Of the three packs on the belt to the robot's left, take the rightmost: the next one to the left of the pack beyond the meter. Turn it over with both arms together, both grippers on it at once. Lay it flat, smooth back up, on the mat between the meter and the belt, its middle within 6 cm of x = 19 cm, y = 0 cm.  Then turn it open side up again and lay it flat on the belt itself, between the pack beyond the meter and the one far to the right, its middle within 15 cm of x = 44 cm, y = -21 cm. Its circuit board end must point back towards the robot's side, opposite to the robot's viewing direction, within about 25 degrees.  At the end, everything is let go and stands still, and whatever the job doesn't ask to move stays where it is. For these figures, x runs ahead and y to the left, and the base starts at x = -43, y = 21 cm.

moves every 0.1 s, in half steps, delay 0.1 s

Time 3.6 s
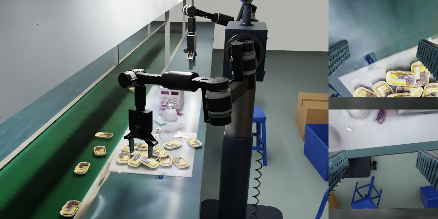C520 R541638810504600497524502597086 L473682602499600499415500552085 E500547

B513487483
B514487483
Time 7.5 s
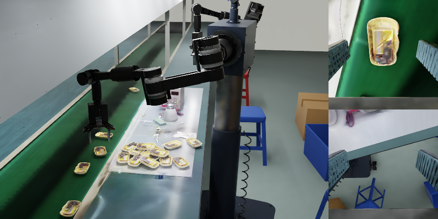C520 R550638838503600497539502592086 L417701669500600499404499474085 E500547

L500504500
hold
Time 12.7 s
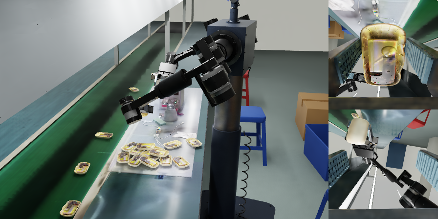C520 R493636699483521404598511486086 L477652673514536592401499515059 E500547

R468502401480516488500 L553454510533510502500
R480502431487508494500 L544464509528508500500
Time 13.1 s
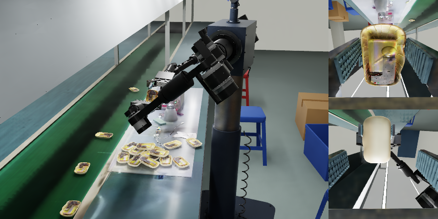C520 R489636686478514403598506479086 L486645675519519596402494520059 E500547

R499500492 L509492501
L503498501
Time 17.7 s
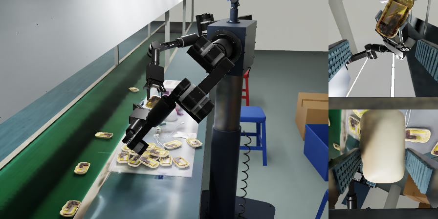C520 R483663714502576435573543553059 L482654689529502596405486529084 E500547

R479566528527444537500 L472532487460514529500
R479566528527444537500 L472530489459512527500
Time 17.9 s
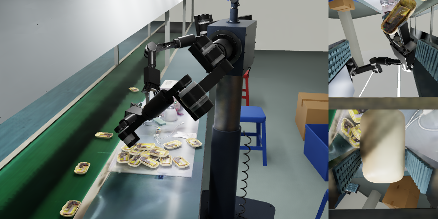C520 R480670718504583444553546572059 L479657688533519592408483536084 E500547

R477568528527444537500 L472530489459512527500
R477568528527446537500 L470532488460514529500
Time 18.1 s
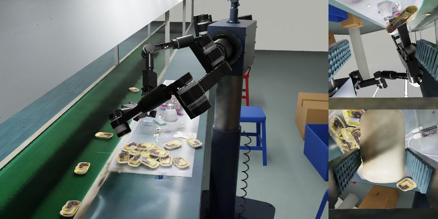C520 R478675720503587452535544582059 L477660687534532588411481541084 E500547

R478566526527444537500 L470532488460514529500
R475566529525444537500 L470530490460512529500
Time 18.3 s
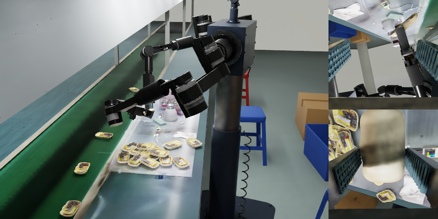C520 R475684724499593463504537593059 L473664685534553578416479550084 E500547

R475568529526444539500 L472530489459512527500
R476568531528446539500 L472530489459514527500
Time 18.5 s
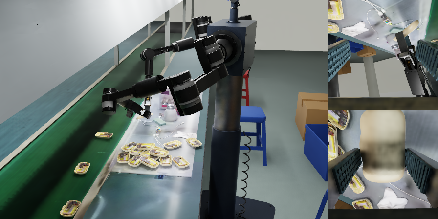C520 R472691728492596472479526594059 L470668683531567567420480557084 E500547

R477568528527446537500 L470528490460516529500
R483566522521452533500 L470528490460516529500
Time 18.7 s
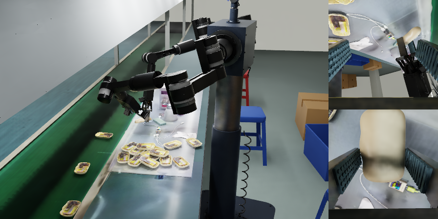C520 R470696730485596478462516591059 L467670682528576558424481562084 E500547

R487562516520458529500 L470528490459514527500
R494550511514472518500 L470530490459514527500
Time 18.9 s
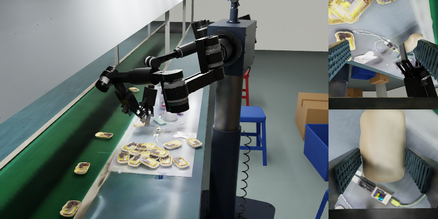C520 R468703732478596482447504585059 L465673681523587544428485568084 E500547

R499538503506484510500 L470530490459514527500
R501528502502494506500 L472528489459514527500
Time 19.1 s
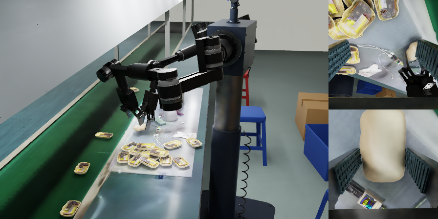C520 R468707732475595483442500581059 L462676680516594529433489574084 E500547

R503520501 L473526491461514526500
R500516500 L478522493467512521500
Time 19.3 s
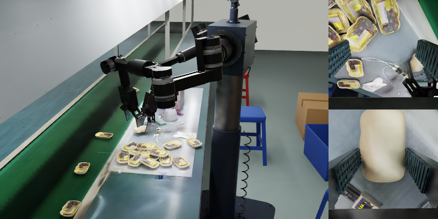C520 R468709732475595483441499581059 L459679679508599514437494578084 E500547

R500514500 L481518496474510516500
R502510499 L488510496484506508500
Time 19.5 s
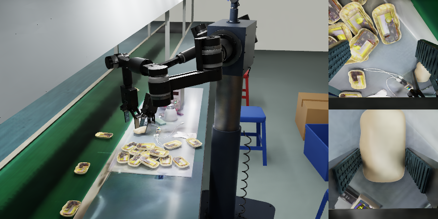C520 R468710732475595483442499581059 L457681678503600504440498580084 E500547

R500506500 L496504500493504503500
R500504500500500500514
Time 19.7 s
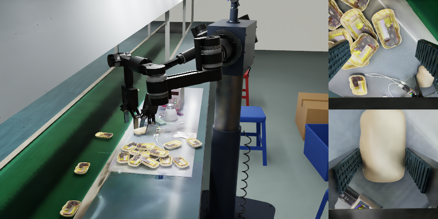C520 R468711733475595483442499581059 L456682678501600501442500581084 E500547

R500502500500500500514
R500500500500498500512
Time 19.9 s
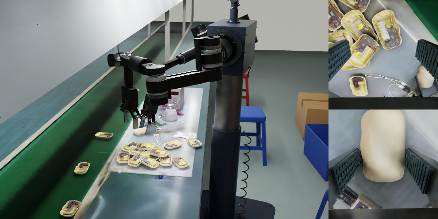C520 R468711733475595483442499581069 L457682678501600501442500581084 E500547

hold
hold
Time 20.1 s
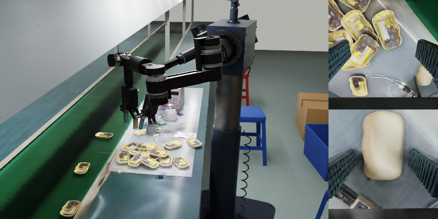C520 R468711733475595483441499581071 L457682678501600501442500581084 E500547

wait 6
R503492501
R504486500
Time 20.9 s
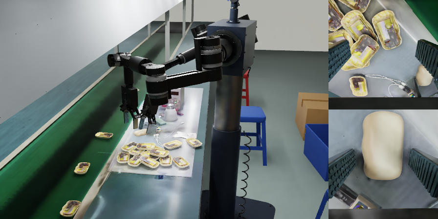C520 R468710732475595483441499581071 L456682678501600501442500581084 E500547

R508460510499502498500 L500502504
R514438518 L500502511
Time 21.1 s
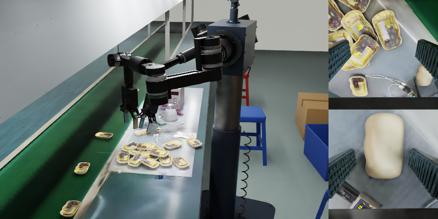C520 R470705733475595482441500581071 L456682679501600501442500581084 E500547

R512430532492512495513 L505506535
R511432539483522489513 L508512559
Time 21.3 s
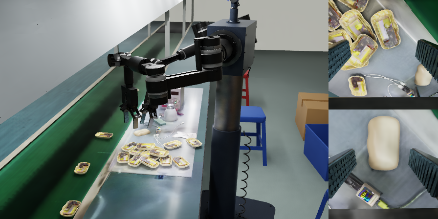C520 R471699734476595480444503583074 L457682681501600500441500581084 E500547

R505434552473534480511 L512518587
R503434557465544475500 L516522608
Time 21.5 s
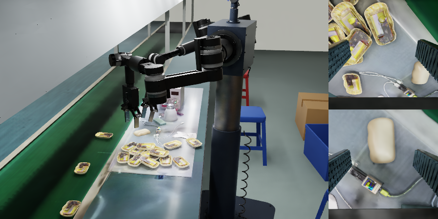C520 R472691740481594471459519589082 L458684692501600500441500581084 E500547

R500432562460552473500 L517524618
R502432561456554470500 L518524620
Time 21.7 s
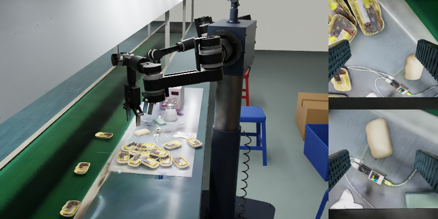C520 R472684746485590460480537591083 L459687704501600500441500581084 E500547

R500432562456554470500 L518524615
R500432562456554470500 L519526611
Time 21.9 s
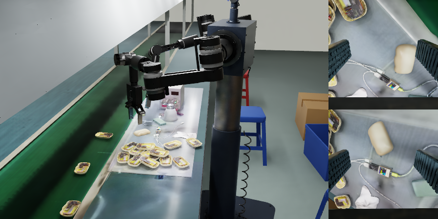C520 R473678751485586451497549587083 L460689713501600500441500581084 E500547

R502434561458552469500 L516534586
R501436559459552471500 L513540561
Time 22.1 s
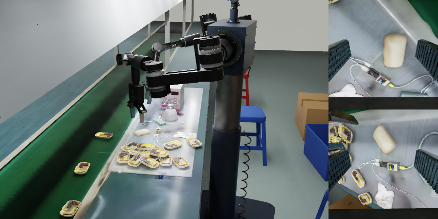C520 R473671757484579441520561577083 L462692723501600501442500581084 E500547

R502448549465542477500 L506540532
R501458540472534483500 L505540513
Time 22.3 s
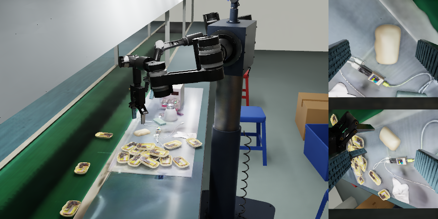C520 R473665763481573434537568563083 L462696727501600500442500581084 E500547

R501474523483520489500 L501528504
R501490513493510494500 L501514502
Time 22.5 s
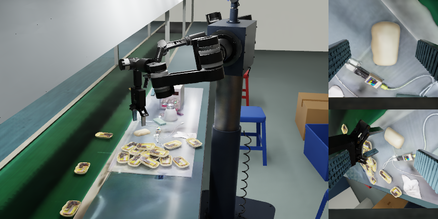C520 R473662766478569431546570554083 L463700728501600500442501581084 E500547

R501496502 L500506500
hold
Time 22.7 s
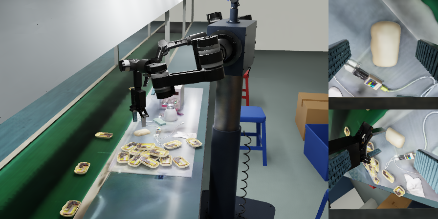C520 R474662766478568431547570554083 L462700728501600500442500581084 E500547

hold
hold
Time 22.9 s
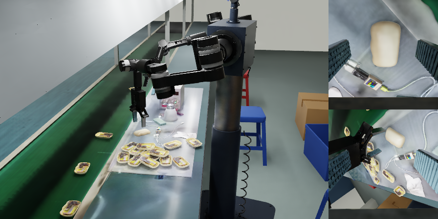C520 R474662766478568431547570554083 L462700728501600500442500581084 E500547

L501502502
L499504503501502502500
L498516505499504503495
L496528506499504503495
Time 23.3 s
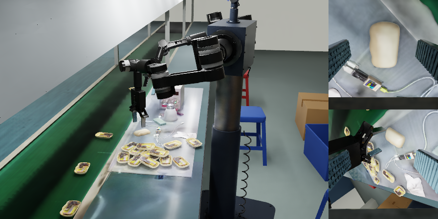C520 R474662766478568431547570554083 L462702728500600500443500582083 E500547

L498538505500502500495
L501544502
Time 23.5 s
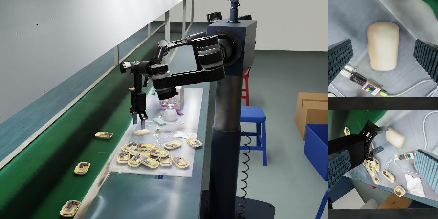C520 R474662766478568431547570554083 L462705729500600500444500583078 E500547

L503540501
L503534501
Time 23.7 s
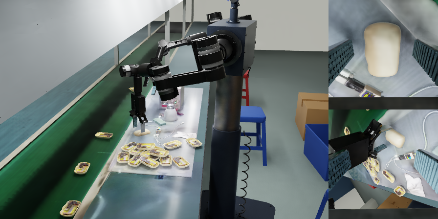C520 R474662766478568431547570554083 L462710729500600500444500583078 E500547

L500520500500500500495
L500510500500500500495
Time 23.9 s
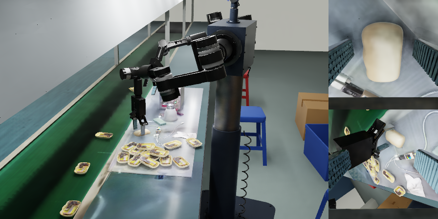C520 R474662766478568431547570554083 L462712729500600500444500583077 E500547

L500504500500500500495
L500502500500500500491
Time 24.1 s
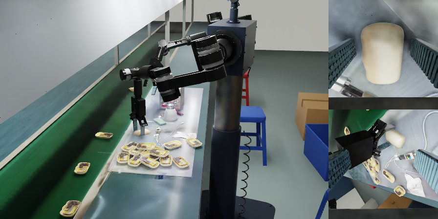C520 R474662766478568431547570554083 L462712729500600500444500583072 E500547

L500502500500500500491
L500500500500500500491
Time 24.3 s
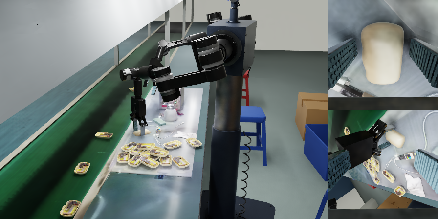C520 R474662766478568431547570554083 L462713729500600500444500583062 E500547

L501500502500500500491
L500500500500500500491
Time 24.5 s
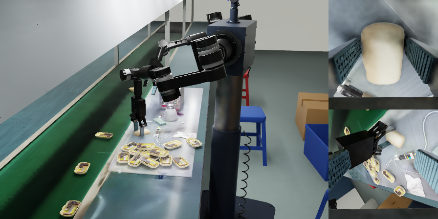C520 R474662766478568431547570554083 L462713728500600500444500583060 E500547

L502500499500500500491
L500500500500500500491
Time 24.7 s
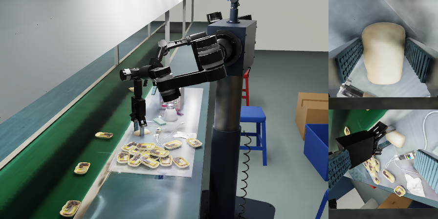C520 R474662766478568431547570554083 L462712729500600500444500583058 E500547

L500500500500500500495
L500494500500500500495
